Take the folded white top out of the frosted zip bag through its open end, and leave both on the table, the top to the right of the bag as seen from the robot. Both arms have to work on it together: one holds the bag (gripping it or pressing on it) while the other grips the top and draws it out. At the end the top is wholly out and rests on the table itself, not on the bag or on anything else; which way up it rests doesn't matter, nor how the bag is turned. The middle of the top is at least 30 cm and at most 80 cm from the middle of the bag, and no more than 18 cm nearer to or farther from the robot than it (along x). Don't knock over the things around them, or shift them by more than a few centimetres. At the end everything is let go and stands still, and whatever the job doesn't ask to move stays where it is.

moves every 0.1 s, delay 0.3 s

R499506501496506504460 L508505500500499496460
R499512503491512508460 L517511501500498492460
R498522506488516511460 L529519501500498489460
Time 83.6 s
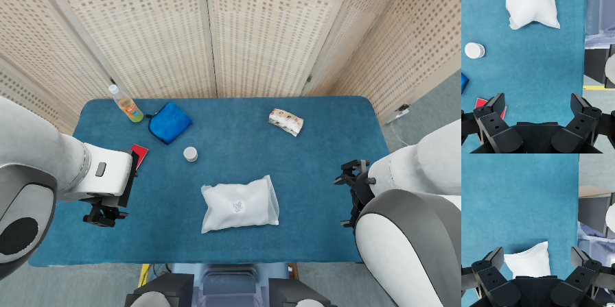C566 R561617269498600499494499400085e558530152 L438614275502600500495500400085e431531156

R499529509485518513473 L538528501500498488460
R500528510486515511487 L535528500499498490460
R499529511485516511500 L537531500499498490460
R498529512485516511500 L539532501499497489471
R498524511488514510500 L534528501499496490486
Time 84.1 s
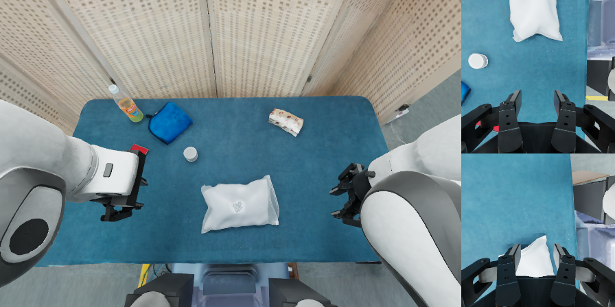C566 R560621270488599493482491402043e559528158 L445617276510600501496502400036e430531157

R498526511487515511500 L535531500498496490500
R497527511487516511500 L537532501498496490500
R498524510488515510500 L532528501498496491500
R498526510488515510500 L534531500498497490500
R497528511487516511500 L535533501498496490499
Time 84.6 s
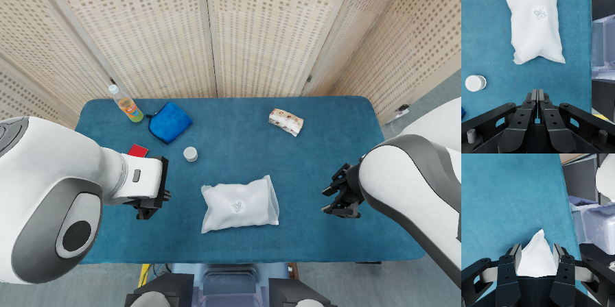C566 R560631272474595482468474409042e560524174 L457626276521598502498502400002e428529161

R497524510488514510500 L530530500499497491499
R497526510487515510500 L531533500499498491499
R497528511486516511500 L532535500499498490499
R497524510488514510500 L527532500499499491499
R497526510487514510500 L527536500499499491499
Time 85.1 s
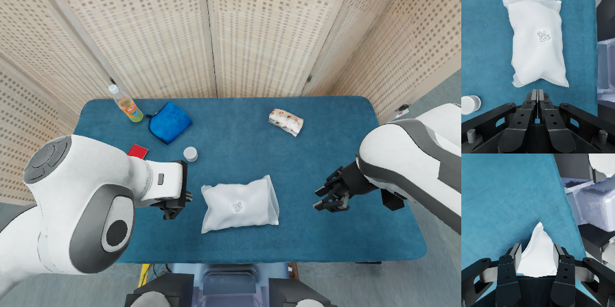C566 R558640275460589477457459419042e562523188 L469635277532595503503502400002e427526169

R496527510486515511500 L528538501499499490499
R496523509488514510500 L523534501499499492499
R496525510487515511500 L523539501498498493499
R495527510487516511500 L523542502499498492499
R495523509488514510500 L520537503499498493499
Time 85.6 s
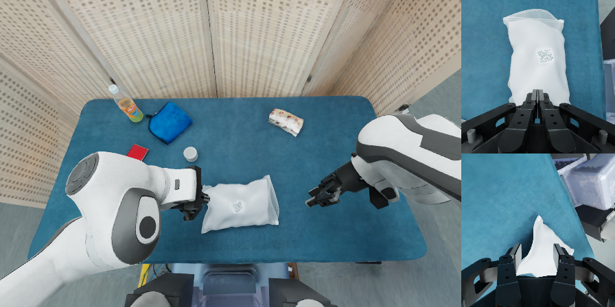C566 R557649278446580474450445434042e564524203 L481645277544590504505502400002e427524181

R494527510487515511500 L516534505499499493499
R492530511485517513500 L514530507499498492499
R489533512484519514500 L509521508500498494499
R490534511484518514500 L506514507500499497499
R493529509487514511500 L504508505
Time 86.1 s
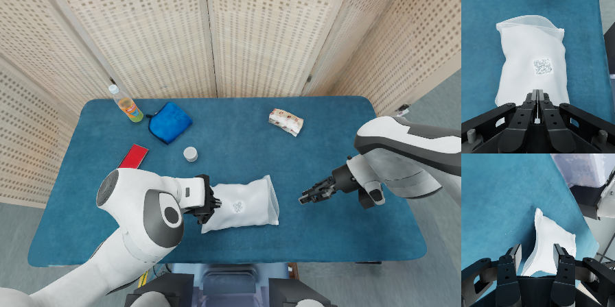C566 R554658280432570476447431451042e566528217 L488656276554584504507500400002e432522195

R492523508489512510500 L504503504
R490517508490511509500 L504502503
R489512508491511509500 L503503502
R490510507492510508500 L503503501
R491509506493508507500 L502504500
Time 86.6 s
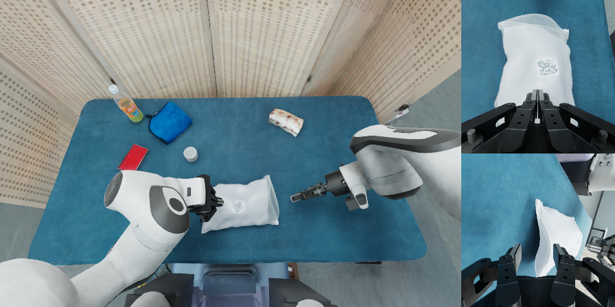C566 R551668282420557481449419472042e570536230 L489660278556583505509500400002e435523201

R493507505495506505500 L501503500
R492506505494507507500 L500502500
R491505505492510508500
R490505505491512510500
R492506504491511509500
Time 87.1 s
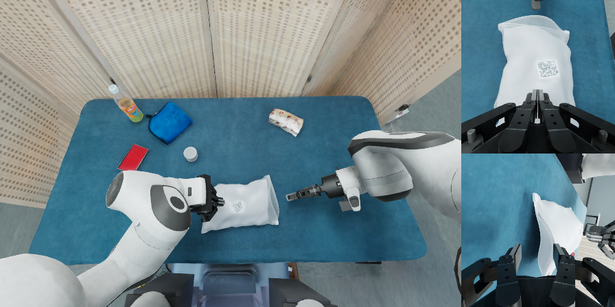C566 R548672283415550485452414482042e571539236 L490661278557582505509500400002e436523202

R494505503493507507500
R495503502495505505500
R496501504497503503500
R496499505498502503500
R497499505498502503500
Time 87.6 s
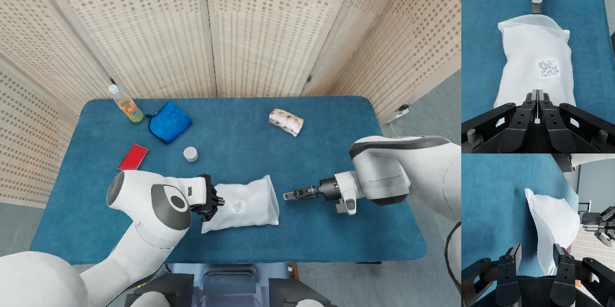C566 R546673283410543490457410493042e573542238 L490661278556582505509500400002e436523203

R497499504498502503500
R498500503499502502500
R499502502
R500502501
hold
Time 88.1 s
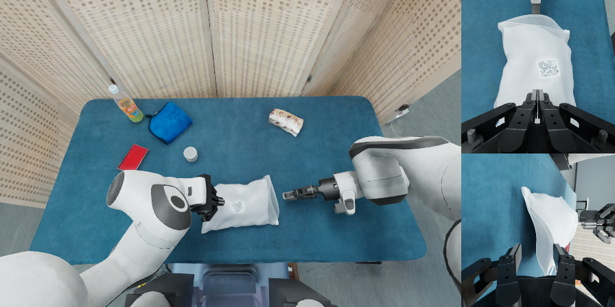C566 R545673284410542491459409495042e573542239 L490661278556582505509500400002e436523203

hold
hold
hold
hold
hold
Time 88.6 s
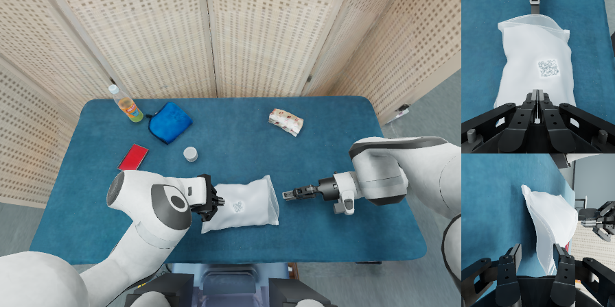C566 R545674284409541491460409496042e574543239 L490661278556582505509500400002e436523203

R496501499 L503506501
R492502499 L506513502
R486504499 L506518501
R483506498 L505523500
R481509496 L504525499
R481512494 L504525498
R480513492 L504520499
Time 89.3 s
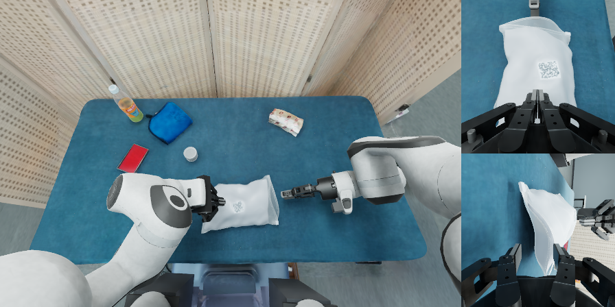C566 R543673285409540491461408496042e573543240 L491662278558581506509501400002e437523204

R479513491500499497500 L504515501
R484511492501499497500 L504511502
R485509492501499497500 L503511501
R487507493501499496500 L503511501
R487506492501500496500 L503511501
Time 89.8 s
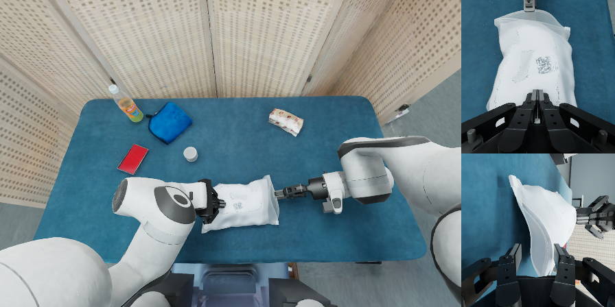C566 R536675285408538491462407497042e572544241 L491666277558581506509501400002e440524207

R488506492501500496500 L503511501
R488505492501500497500 L502510500
R489504492502499497500 L500508499
R490503492502499497500 L499508498
R491503491502499496500 L498508497
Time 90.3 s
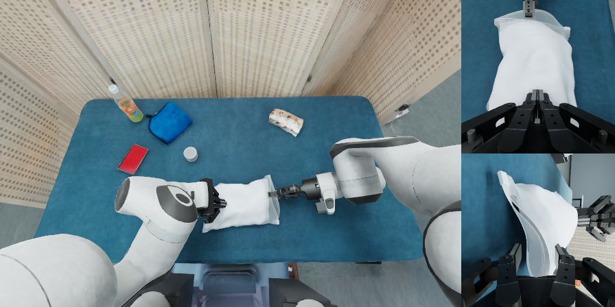C566 R532676285408538491462407498042e570544242 L492667277558581506509501400002e441524208

R491503491502499496500 L498508497
R493503491502499496460 L498508497
R494502491502499497460 L498508497
R494501491502499497460 L498508497
R492499491502499498474 L498508497
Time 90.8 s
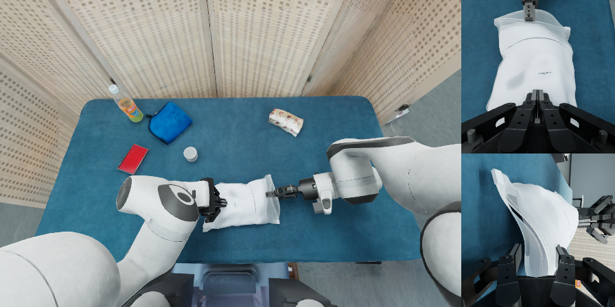C566 R530677285408538491462408498041e570544242 L492667278558581506509501400002e441524209

R489495490501498500488 L498508497
R489495491501498500490 L498508497
R489495491501498500490 L498508497
R489496491501498500490 L498508497
R489496491 L498508497
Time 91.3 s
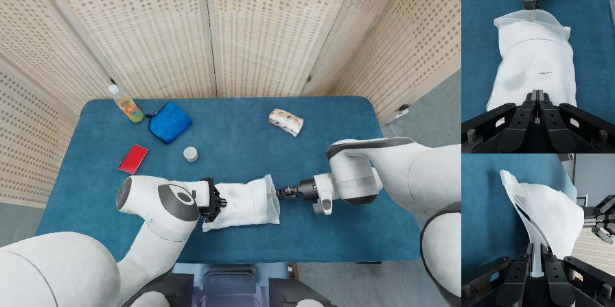C566 R531678285409541492459409497010e569544242 L492667278558581506509501400002e441524209

R489497491 L498508497
R489497491 L498508497
R489497491 L498508497
R489497491 L498508497
R489497491 L498508497
R489497492 L498508497
R489497492 L498508497
R489497492 L498508497
R489497492 L498508497
R489497492 L498508497
R489497492 L498508497
R489497492 L498508497
R489497492 L498508497
R489497492 L498508497
R489497492 L498508497
R489497492 L498508497
R494497492 L498508497
R499496493 L498508497
R511496494 L498508497
R523496495 L498508497
R538495497 L498508497
R551495499 L498508497
R550495500 L497508497
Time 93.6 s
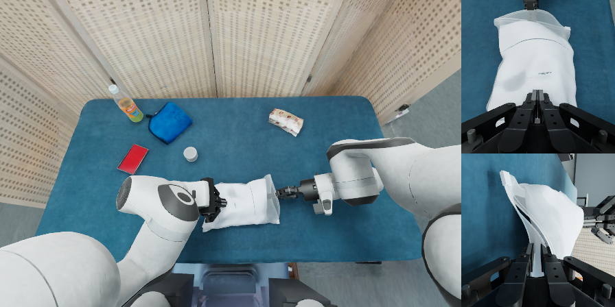C566 R531678285409541492459409497010e570544241 L492667278558581506509501400002e441524209

R554497501 L495508496
R556499501 L494508496
R556500501499497501491 L493508496
R559502502499497501491 L493508496
R561503502499497501491 L493508496
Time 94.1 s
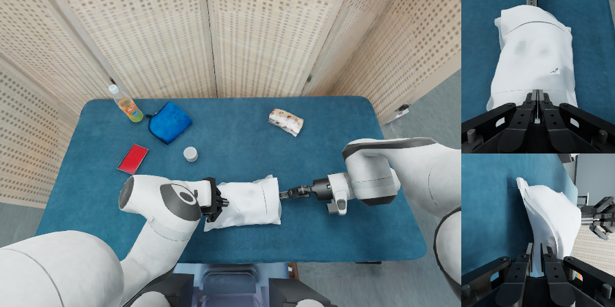C566 R543676285409541494459409496010e573544241 L493667278558581505508501400002e442524209

R558504502499497500491 L493508496
R559505502499497500491 L493508496
R560506501499497500491 L493508496
R559506501498497500491 L493508496
R562507500 L493508496
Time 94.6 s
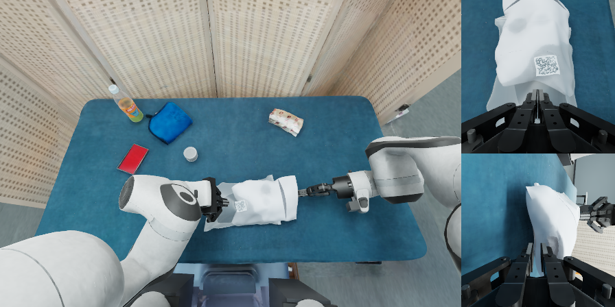C566 R560675287409540494460409496010e580547242 L494667278558581506508501400002e442524209

R563507499498498499491 L493508496
R559507498 L493508496
R560507497498498499491 L493508496
R560506497498498499491 L493508496
R560506497 L493508496
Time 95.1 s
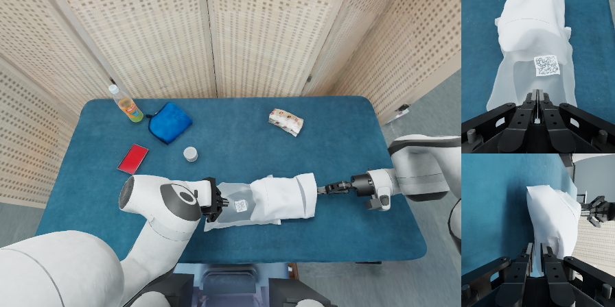C566 R577675289408540495460408496010e587552243 L494667278558581506508501400002e442524209

R562507496498499499491 L493508496
R563508495497499499491 L493508496
R559508494497498499491 L493508496
R557508493496497499491 L493508496
R552508493496497499491 L493508496
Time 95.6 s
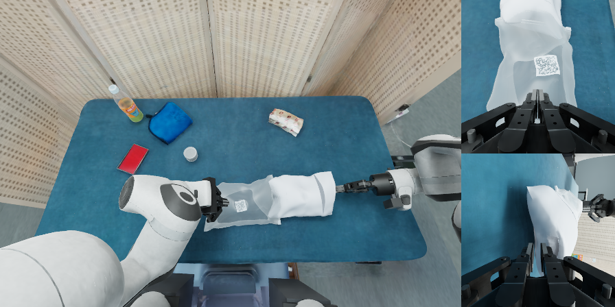C566 R593675291408540498460408496010e594557244 L494667278558581506508501400002e442524209

R547508493496497499491 L493508496
R539508492496497499491 L493508496
R534507491495497499491 L493508496
R531506490495496498491 L493508496
R529505490495496498491 L493508496
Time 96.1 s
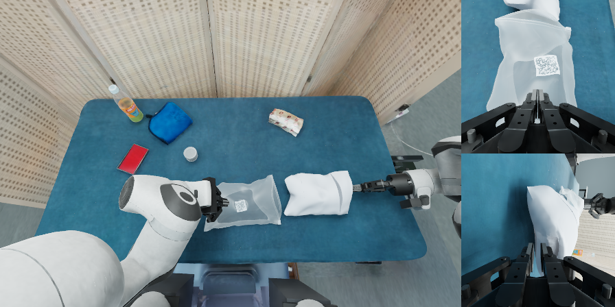C566 R608676292408540500461408495010e601564244 L494667278558581506508501400002e442524209

R527504490495497498491 L493508496
R526504490495497498491 L493508496
R525504489495497498491 L493508496
R525504488495497498491 L493508496
R524504488494498499491 L493508496
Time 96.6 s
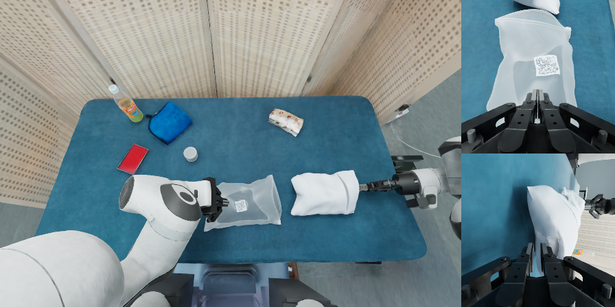C566 R614677292408539499461408495010e604568244 L494667278558581506508501400002e442524209

R522504488494498499491 L493508496
R519505488495498499491 L493508496
R517505488495497498491 L493508496
R516505489495497498491 L493508496
R515504489495497498491 L493508496
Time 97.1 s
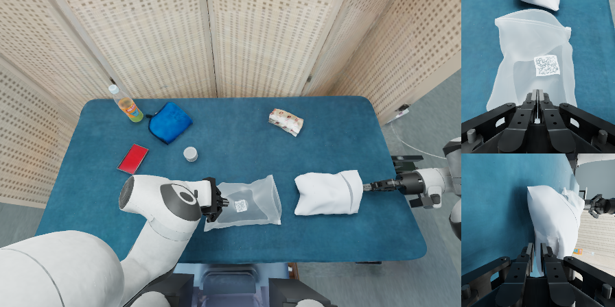C566 R617676293408539499461408495010e606570244 L494667278558581506508501400002e442524209

R515504488495497498491 L493508496
R513503490496498499491 L493508496
R510503493497499499491 L493508496
R505502497 L493508496
L493508496
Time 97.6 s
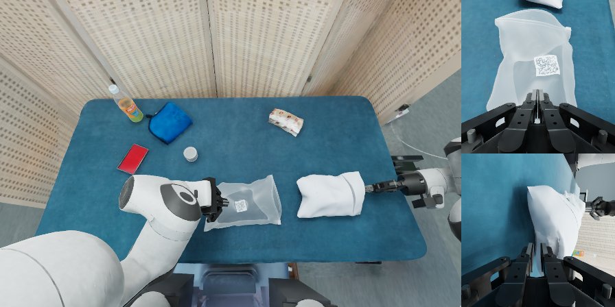C566 R619677291408540496460408496010e607571244 L494667278558581506508501400002e442524209

L493508496
R498499501 L493508496
R498499501 L493508496
R497499501 L493508496
R497499501 L493508496
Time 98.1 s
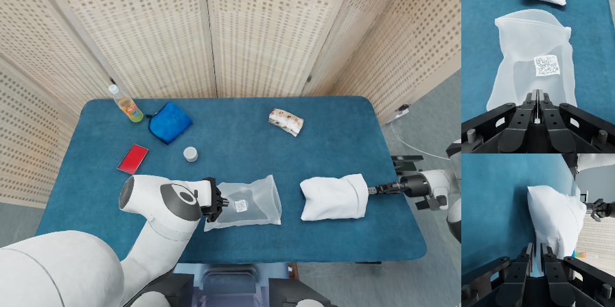C566 R621678290409540495460409498010e608573244 L494667278558581506508501400002e442524209

R497499501 L493508496
R498499500 L493508496
R498499500 L493508496
L493508496
L493508496
L493508496
R500499499500501500523 L493503496
R500499499500501500523 L493498496
R508496500500501498523 L491485496499500502540
R516494500501500496513 L490472496499500502540
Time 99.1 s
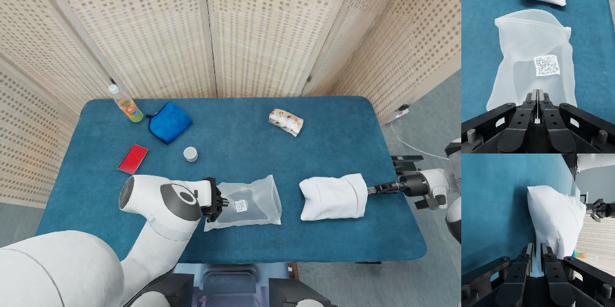C566 R621678290409540495460409498010e608573244 L494667278558581506508501400002e442524209

R522480500501500492540 L482455495499499501540
R526467501501500489540 L475440495500498500540
R522452503502501485540 L464430493501498498540
R515441503502501483540 L456426488502497497540
R506455502502501486528 L462443484502497496534
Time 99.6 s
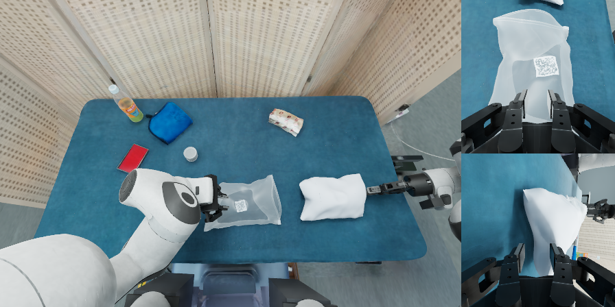C566 R624675289410543494457410498039e607570243 L493664279555583502506498400033e439524206

R496459499501500487517 L462453482502497497522
R492464497501500488506 L464462480501498498510
R493479496500501491500 L471474482
R495490496501501494500 L479481486
R497500496501501497500 L485489487
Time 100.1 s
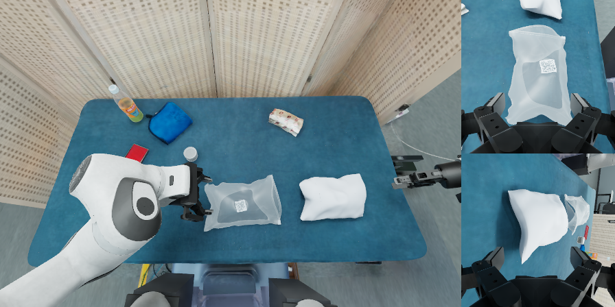C566 R630656291419558495442418497085e601556238 L483645280557582504507499400085e426523187

R500507496 L489493487
R501509497 L490494487
R502508498 L490493488
R502505499 L491491491
R502503500 L494489495
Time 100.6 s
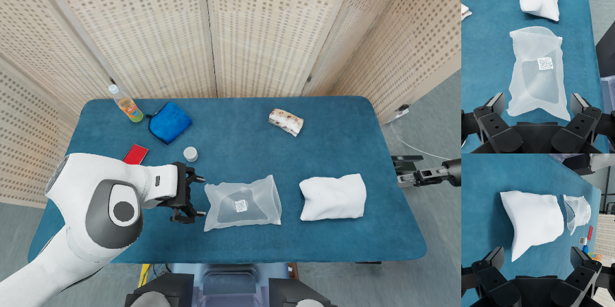C566 R628650290422562496438421497085e596549235 L479641278558582503508499400085e423524180

L497488499503500499500
L500489501503500499500
L501492502
L501496502
L501500502
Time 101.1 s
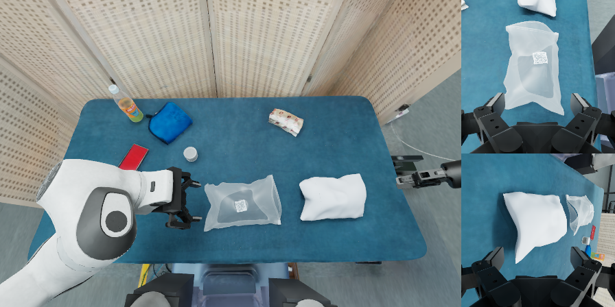C566 R628652290422563496437422497085e596549235 L476641275557582503509498400085e422525176

L501502502
L501503501
L501503501
L501503501
L501503501
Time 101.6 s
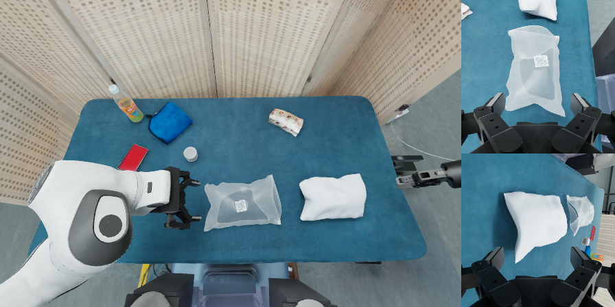C566 R628652290422563496437422496085e595549235 L476639275557582505509500400085e421526173

L501503501
L501503501
L501503502
L501502502
L501501502
L501499503
L501498503
L501498504
L500498503
L500499502
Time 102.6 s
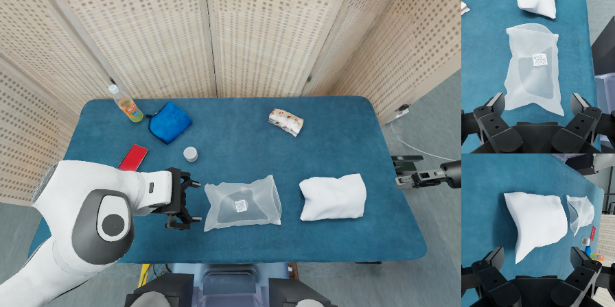C566 R628652290422563496437422496085e596549235 L476640275557582504509499400085e421526174

hold
hold
hold
hold
hold
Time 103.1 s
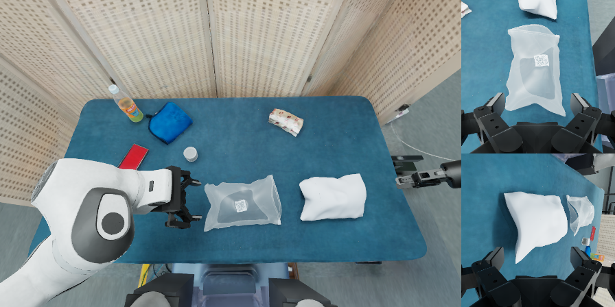C566 R628652290422563496437422496085e596549235 L476639276557582504509499400085e421525174

hold
hold
hold
hold
hold
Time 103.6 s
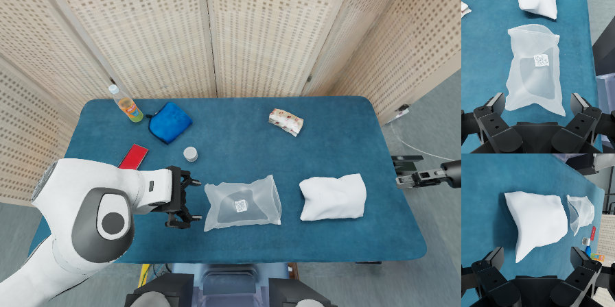C566 R628652290422563496437422496085e596549235 L476639276557582504509499400085e421525175

hold
hold
hold
hold
hold
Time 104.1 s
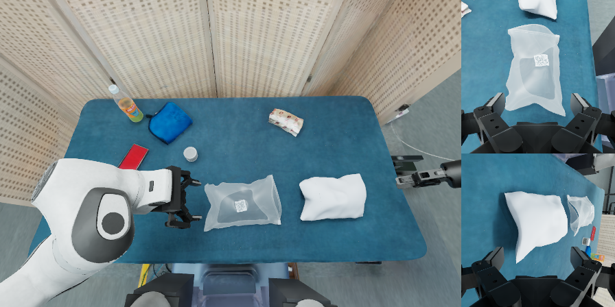C566 R628652290423563496437422496085e596549235 L476639276557582504509499400085e421525175

done
